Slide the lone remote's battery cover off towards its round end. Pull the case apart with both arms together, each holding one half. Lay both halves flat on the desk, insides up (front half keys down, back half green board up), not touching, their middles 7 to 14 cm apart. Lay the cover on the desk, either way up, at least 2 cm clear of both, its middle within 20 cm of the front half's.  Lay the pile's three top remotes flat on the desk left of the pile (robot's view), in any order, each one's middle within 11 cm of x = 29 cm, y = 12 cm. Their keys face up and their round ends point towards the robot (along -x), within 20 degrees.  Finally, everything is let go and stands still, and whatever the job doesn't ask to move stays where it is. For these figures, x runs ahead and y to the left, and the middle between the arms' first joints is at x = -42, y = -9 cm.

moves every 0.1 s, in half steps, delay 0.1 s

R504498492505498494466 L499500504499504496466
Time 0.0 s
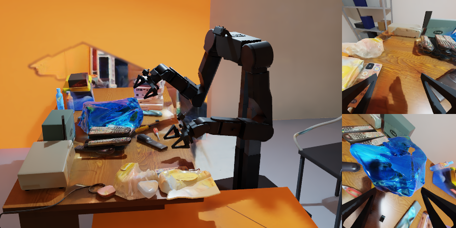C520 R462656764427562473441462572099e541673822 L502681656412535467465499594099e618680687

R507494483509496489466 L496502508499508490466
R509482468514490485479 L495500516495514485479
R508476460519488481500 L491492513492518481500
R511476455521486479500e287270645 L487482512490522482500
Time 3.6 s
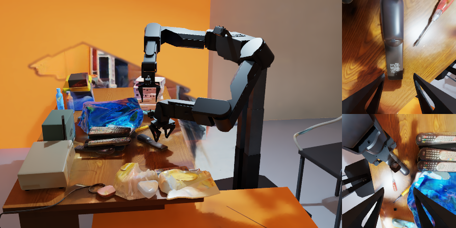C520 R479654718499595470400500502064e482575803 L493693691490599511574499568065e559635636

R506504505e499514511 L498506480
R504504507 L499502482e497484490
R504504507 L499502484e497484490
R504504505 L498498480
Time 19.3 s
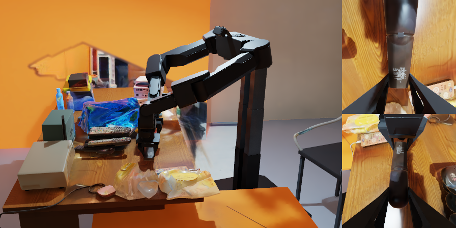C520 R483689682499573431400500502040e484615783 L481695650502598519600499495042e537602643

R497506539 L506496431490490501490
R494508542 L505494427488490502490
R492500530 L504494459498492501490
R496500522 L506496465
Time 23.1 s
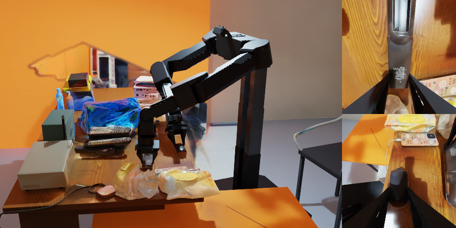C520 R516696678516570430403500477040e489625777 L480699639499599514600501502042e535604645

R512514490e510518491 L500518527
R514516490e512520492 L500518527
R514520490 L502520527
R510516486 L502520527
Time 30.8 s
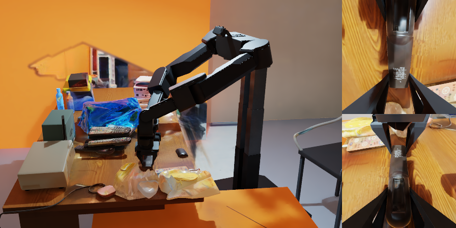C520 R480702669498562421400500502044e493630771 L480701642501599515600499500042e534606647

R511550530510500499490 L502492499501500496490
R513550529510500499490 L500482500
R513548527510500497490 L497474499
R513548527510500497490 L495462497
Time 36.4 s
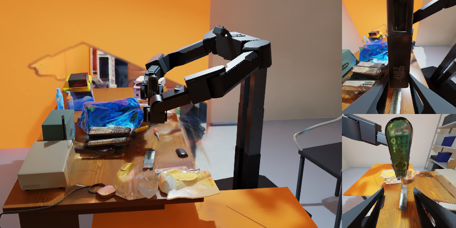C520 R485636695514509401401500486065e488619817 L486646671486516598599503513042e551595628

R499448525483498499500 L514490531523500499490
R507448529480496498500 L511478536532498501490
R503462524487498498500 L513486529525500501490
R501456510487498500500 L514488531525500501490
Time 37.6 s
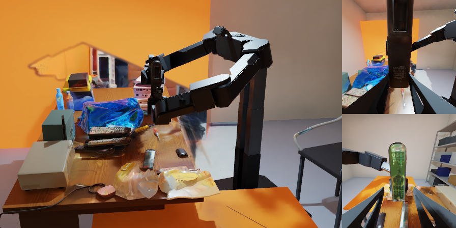C520 R487618694517490402401499483065e488620818 L488635683484477596599501517042e555603626

R504498480 L506502513508500500490
R502500485 L507504510506502498490
R501500491 L506506506
R500500494 L504508505
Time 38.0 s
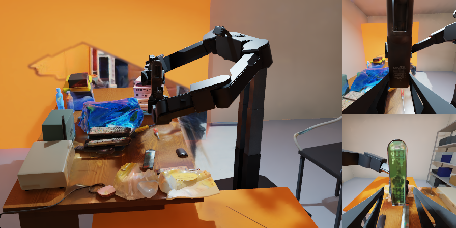C520 R487618692517490402401499483065e488620816 L489634684484474595599500517042e555603626

R501498496 L504508505
R501498496 L502508506
R501500496 L504508505
R501500496 L502506506
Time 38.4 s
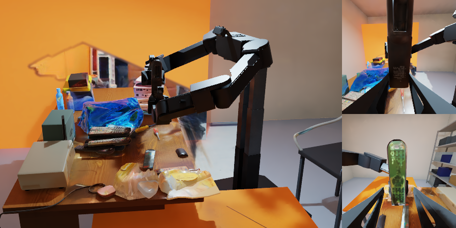C520 R487618692517490402401499483065e488621815 L489634684483473595599500517042e556604626

L501504504
L501502504
L501502504
L499500504
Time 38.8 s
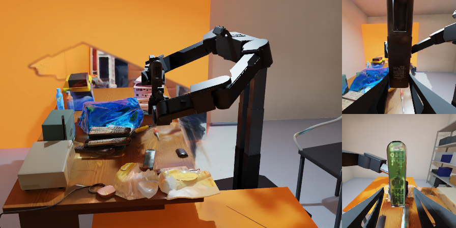C520 R487618691517490402401499483065e488621815 L489634684484473595599500517042e556604626

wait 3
R506496486494500500500
R509492476490500501500
R513494475491498499500
R509500481
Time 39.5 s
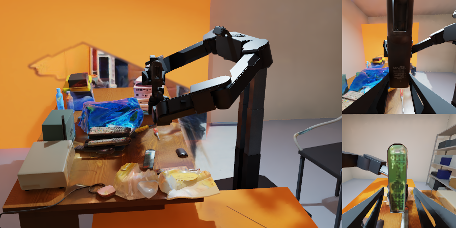C520 R489616687518485403402497482065e487622812 L489634684484473595599500517042e556604626

R500504485497502499500
R502500485
R504500486
R503500491
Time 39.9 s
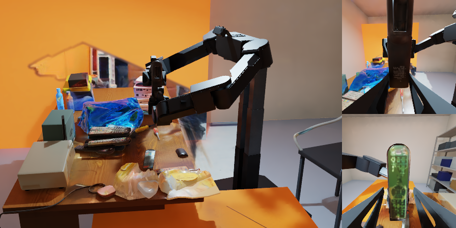C520 R490616685517484403401497483065e487623808 L489634684484473595599500517042e556604626

R501500489
R500500487
R503500489
R501500496
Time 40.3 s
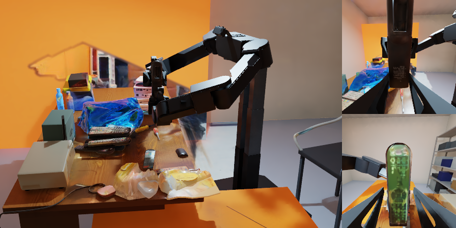C520 R490616682517483403401498483065e487623806 L489634684484473595599500517042e556604626

hold
hold
hold
R499500503500500500460
R499500503500500500460
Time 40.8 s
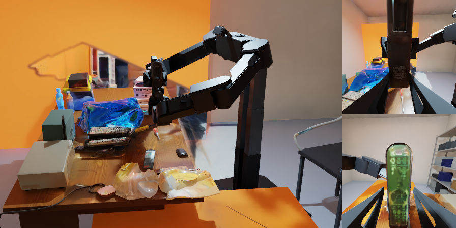C520 R490616682517483403401498483052e487623806 L489634684484473595599500517042e556604626

R498500501500500500473
R498500501500500500481
R498500501500500500481
R498500501500500500481
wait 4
L500500500500500500520
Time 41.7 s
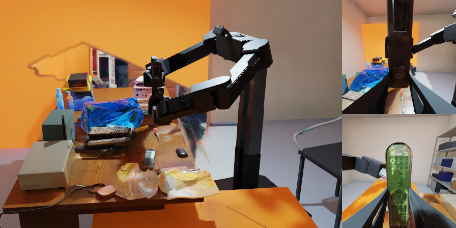C520 R490616682517483403401498483044e487623806 L489634684484473595599500517042e556604626

L500500500500500500520
L500500500500500500517
hold
R504498501
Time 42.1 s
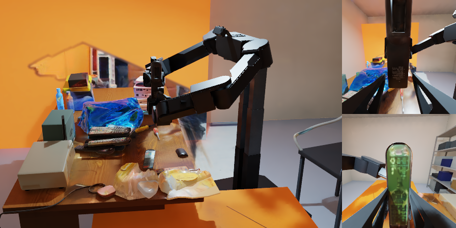C520 R489616682517483403401498483044e487623806 L489634684484473595599500517061e556604626

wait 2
R498504521 L504504480
R493510540 L511508461
R497526532513502500490 L511512442
R496546516523506501490 L511516419497494499500
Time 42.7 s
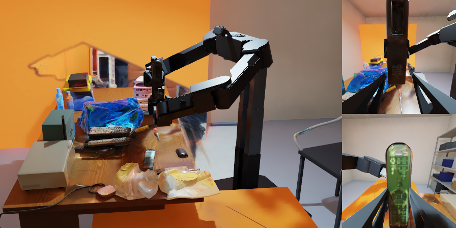C520 R489617685517485403402497483044e487623808 L491635682487472595599500513061e556605626

R509536501519502500490 L508514416497490499500e527508485
R517540495523498499490 L504518417492484494500e528508483
R512546490527502500490 L499520416491480492500
R510534491521500502490e499500490 L500524425491482490500
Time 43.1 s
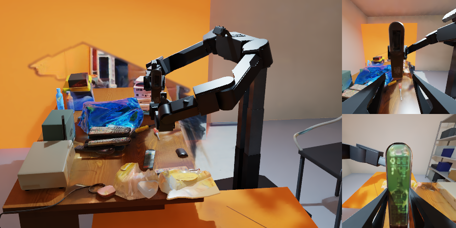C520 R489629685513506401401500487044e487622810 L493637668482475595598499518061e560605623

R515530487524498503490 L489524438483478486500
R513546481532502503490 L480524454478474482500
R521548473534500502490 L478518450480472483500
R528550470534498502490 L479514446478470484500
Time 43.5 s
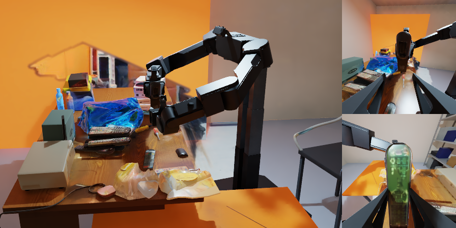C520 R489640684510529405401501489044e486621806 L489642661467490594594491533061e563603621

R523552472534500502490 L477514446476470484500
R520554475534500502490 L480516448474474483500
R515554474534500502490e498500446 L481516453478474482500
R511554474536502501490e501502441 L483518457476474482500
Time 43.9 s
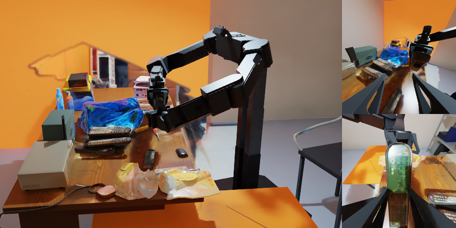C520 R492651681509550414401501490044e485620799 L484644654451506587586486550061e566600619

R510556472534504502490 L488518460478476482500
R513562473537502503490 L489516466478478482500
R511560474537502505490 L486514467478478482500
R508554472537502503490 L486510469480478483500
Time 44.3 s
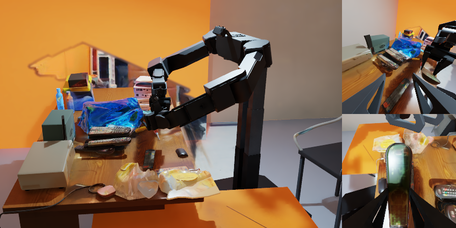C520 R494664677506572431400502493044e485620788 L479648647438527574573486567061e569595618

R511556474536502501490 L486512467478476484500
R506558473537504503490e518502421 L488512468478478484500
R507560475537504503490e523504418 L489510470480478483500
R508562472537504503490 L484510469480476483500
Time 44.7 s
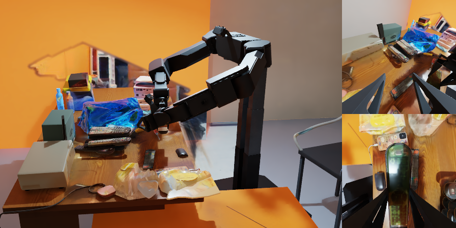C520 R496676673504589455400502495044e488619772 L473652639430548553556490582061e570590617

R506572479533504505490 L487508473483480484500
R505572482526504502490 L490506476486482488500
R501564489521504502490 L490506480486486490500e504498499
R501560496513504500490 L493504492491490492500e502500499
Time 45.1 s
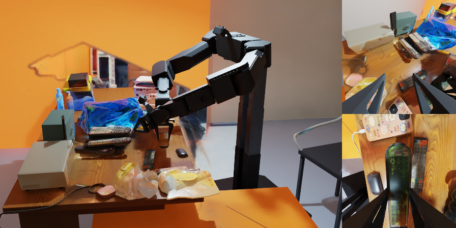C520 R497687670500596471400499497044e492619760 L471655634429559538544495589061e570588617

R505550496 L490498495495492497500
R504542501e515530493 L497510499494494494500
R504536501e515526493 L497508497494496494500
R513530496 L500506500496498495500
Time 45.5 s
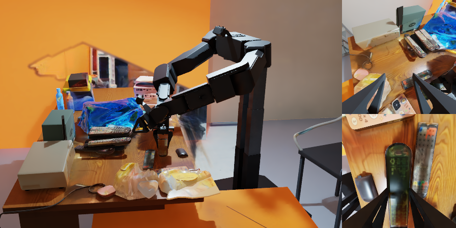C520 R496697671500597476400499498044e495623756 L470655631429564530538498593061e571587617

R510512491 L496500501
R508510491 L493498504499498498500
R507514496 L493498504
R509520495 L494500506497500499500
